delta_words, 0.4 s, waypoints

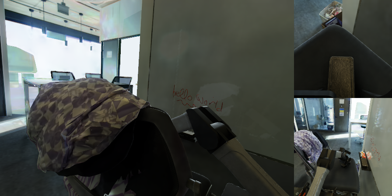R 10 443 703, -13 72 68, 98 -1 20, 74. Camera 434, 1 15 99, 100 -7 0

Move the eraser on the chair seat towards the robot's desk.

R left 2 up 4 away 1 tipaway 1 close 41
